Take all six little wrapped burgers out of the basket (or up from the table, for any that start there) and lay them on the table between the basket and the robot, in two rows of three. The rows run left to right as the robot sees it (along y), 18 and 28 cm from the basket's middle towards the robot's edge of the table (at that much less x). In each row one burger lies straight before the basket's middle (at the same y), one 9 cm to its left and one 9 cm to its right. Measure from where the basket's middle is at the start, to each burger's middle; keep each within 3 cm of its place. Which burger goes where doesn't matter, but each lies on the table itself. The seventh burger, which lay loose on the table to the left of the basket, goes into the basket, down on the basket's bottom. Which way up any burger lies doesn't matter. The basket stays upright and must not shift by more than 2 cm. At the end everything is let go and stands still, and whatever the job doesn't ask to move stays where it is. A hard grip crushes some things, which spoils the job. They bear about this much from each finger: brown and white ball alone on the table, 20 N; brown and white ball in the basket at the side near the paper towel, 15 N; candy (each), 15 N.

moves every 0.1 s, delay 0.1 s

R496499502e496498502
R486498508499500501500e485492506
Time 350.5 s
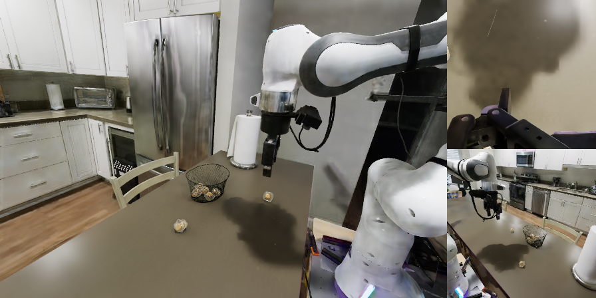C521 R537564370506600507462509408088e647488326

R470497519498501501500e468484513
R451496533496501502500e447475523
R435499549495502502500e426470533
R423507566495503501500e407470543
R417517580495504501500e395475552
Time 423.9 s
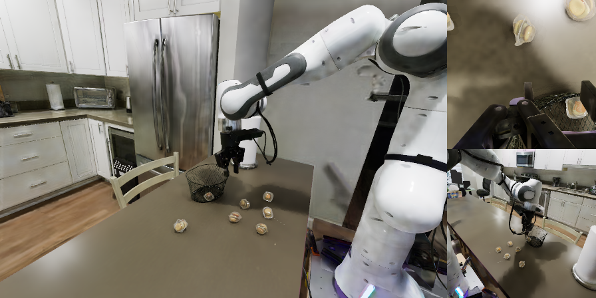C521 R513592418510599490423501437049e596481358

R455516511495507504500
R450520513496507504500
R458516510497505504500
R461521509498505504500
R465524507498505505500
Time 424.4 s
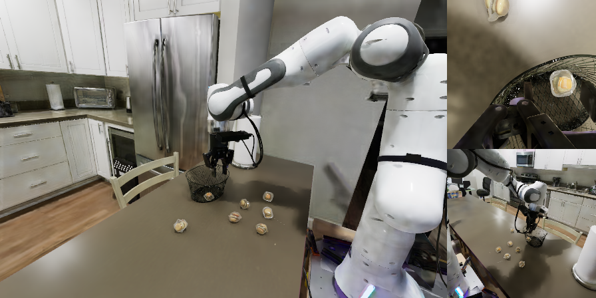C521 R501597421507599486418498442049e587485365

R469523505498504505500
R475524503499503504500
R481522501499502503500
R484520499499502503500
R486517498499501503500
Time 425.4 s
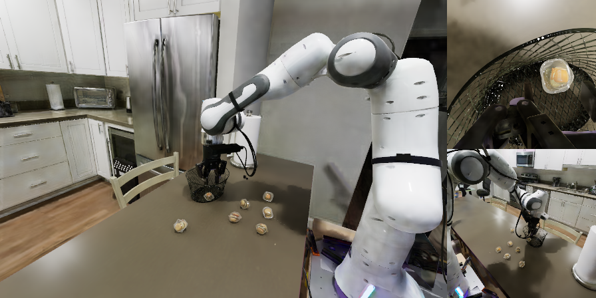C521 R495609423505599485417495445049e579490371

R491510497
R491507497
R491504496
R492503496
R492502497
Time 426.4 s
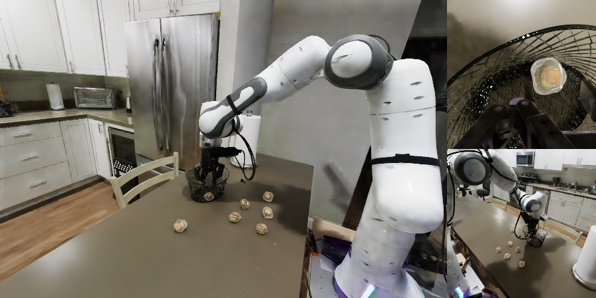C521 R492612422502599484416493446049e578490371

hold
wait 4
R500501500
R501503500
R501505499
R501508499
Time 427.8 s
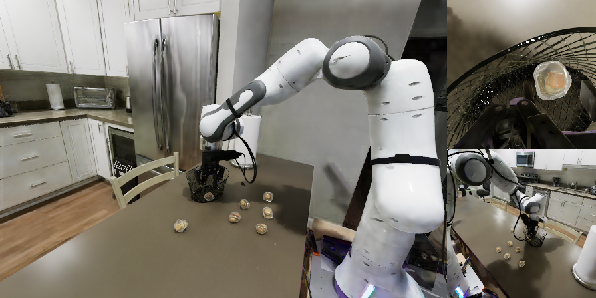C521 R493615422502599485416493446049e577491371

R499509499
R500508499
R500508500
R499508500
R499508500
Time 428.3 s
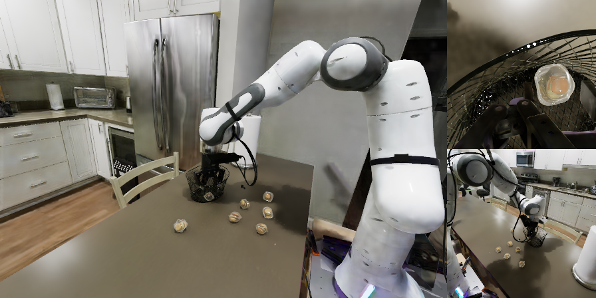C521 R493618421502599485416493446049e576492372

R499507499
R499507499
R499507499
R499508499
R499508499
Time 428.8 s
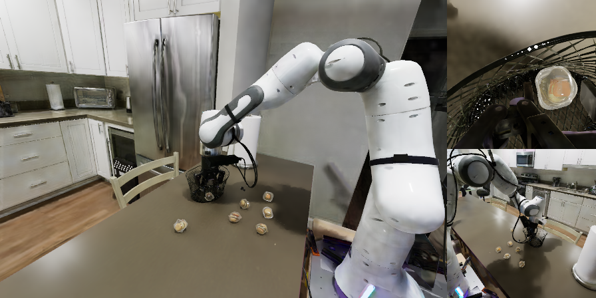C521 R493620421502599485416494446049e575492372

R499509499
R499507499
R499504499
R499502500
hold
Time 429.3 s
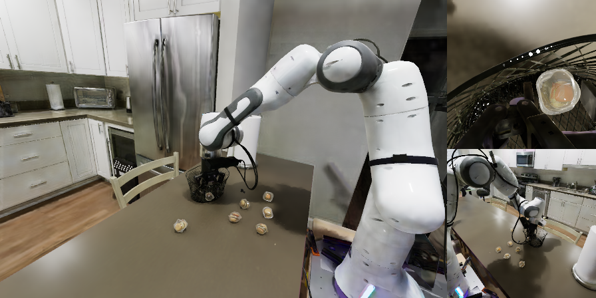C521 R493622421502599485416494446049e575493373

hold
R499501500499499500482
R499501500499499500482
R499501500499499500485
R499501500500499500495
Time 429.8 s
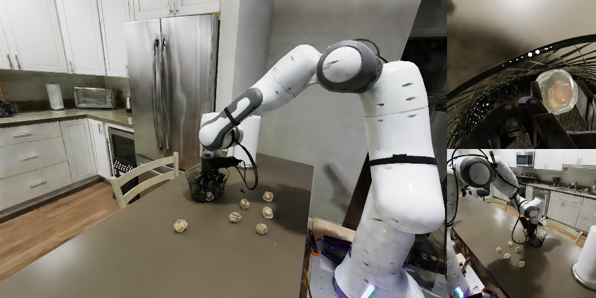C521 R493622421502599485416493446036e575493373

R499500501
hold
R499479502
R499458503
R499438508
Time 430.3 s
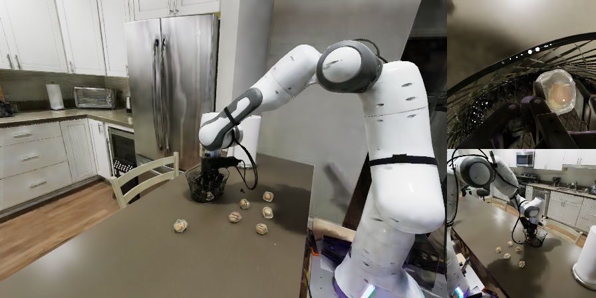C521 R492621421502599485416493446031e575492373

R502424511
R505440510
R508462506
R509484502
R509496500
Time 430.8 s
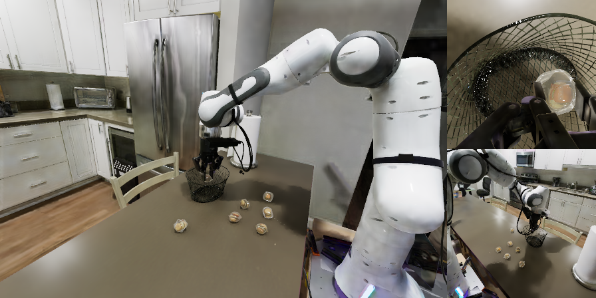C521 R490603424500599485417492445031e580489369

R508498500
R508498501
R507498502
R505498502
R503497502
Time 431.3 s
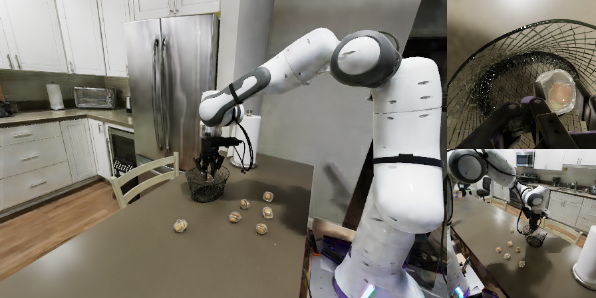C521 R491602423501599484417492446031e580489369

R501497501
R500497500
R500497500
hold
hold
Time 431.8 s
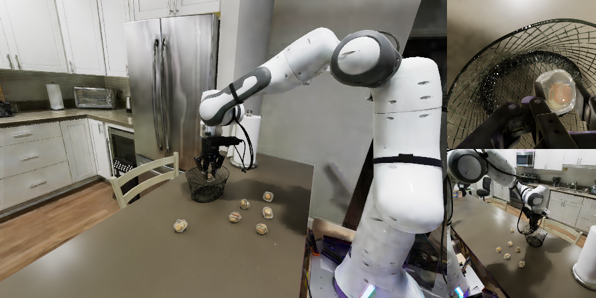C521 R492602424502599484417493445031e580489369

hold
hold
hold
hold
R518488502
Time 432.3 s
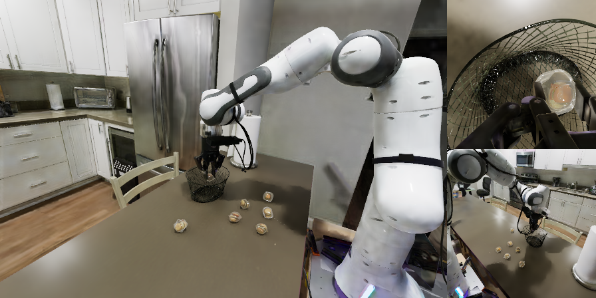C521 R492601424502599485417493445031e581488369

R536474504
R548469505
R554469504
R551475501
R548488499500497502500
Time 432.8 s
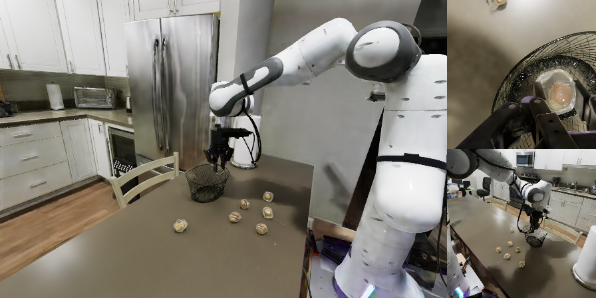C521 R503593427503599485415495448031e588485366

R545498498500497502500
R544513499499497501500
R543524500500497501500
R539529502500497502500
R536534503501497503500
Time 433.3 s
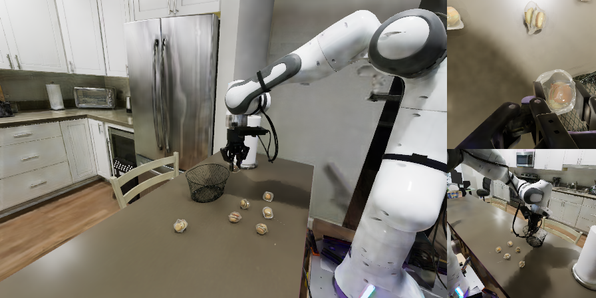C521 R518592427504598483415495448031e596481361

R534537504502497503500
R533538504502497503500
R532540504502497503500
R529538504502497503500
R525535504502497503500
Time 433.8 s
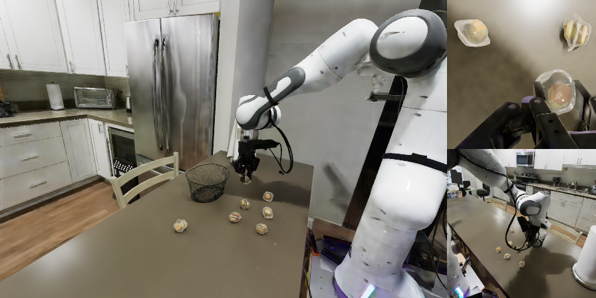C521 R532604428505598482415495448031e599481361

R520531504502497503500
R512522504502497503500
R507520505502498503500
R503519505502498503500
R502520505501498503500
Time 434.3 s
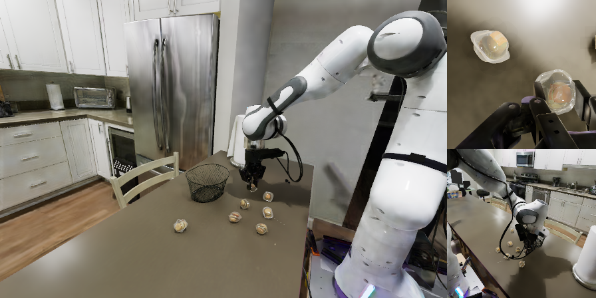C521 R539614428504598483415495447031e599481362

R502520505501498503500
R502519506501498503500
R501518506501498503500
R501517505501498503500
R501516505501498503500
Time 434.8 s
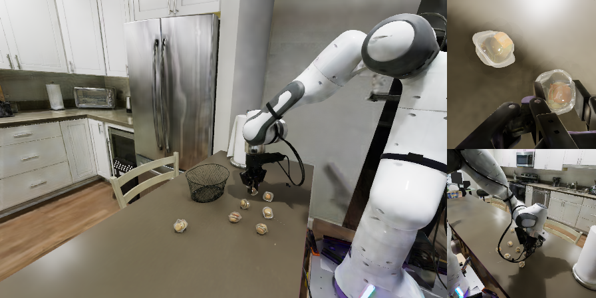C521 R541618428505599483415495447031e597481364

R500514504501498503500
R499511504501499503500
R499509504501499503500
R498507505501499504500
R498506504501499504500
